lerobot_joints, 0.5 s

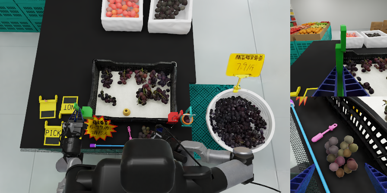R joints -28 -64 81 -123 11 24 -40, 228 -68 72, 37 65 -67, 87 -49 1, 102. L joints 41 26 5 -135 -114 2 -51, 344 326 300, 100 -3 -4, -3 -100 -1, 12. Camera 79 -8 1394, 29 -1 -96, 1 -100 2
{"right_j1.pos": -28.1, "right_j2.pos": -63.9, "right_j3.pos": 80.6, "right_j4.pos": -122.7, "right_j5.pos": 10.6, "right_j6.pos": 24.3, "right_j7.pos": -40.3, "right_grip.pos": 99, "left_j1.pos": 40.7, "left_j2.pos": 25.7, "left_j3.pos": 5.2, "left_j4.pos": -134.6, "left_j5.pos": -113.6, "left_j6.pos": 2.1, "left_j7.pos": -50.8, "left_grip.pos": 11}

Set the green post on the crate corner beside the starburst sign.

{"right_j1.pos": -28.1, "right_j2.pos": -63.9, "right_j3.pos": 80.6, "right_j4.pos": -122.7, "right_j5.pos": 10.6, "right_j6.pos": 24.3, "right_j7.pos": -40.3, "right_grip.pos": 100, "left_j1.pos": 38.5, "left_j2.pos": 33.4, "left_j3.pos": -3.7, "left_j4.pos": -128.4, "left_j5.pos": -109.4, "left_j6.pos": 14.1, "left_j7.pos": -46.7, "left_grip.pos": 0}
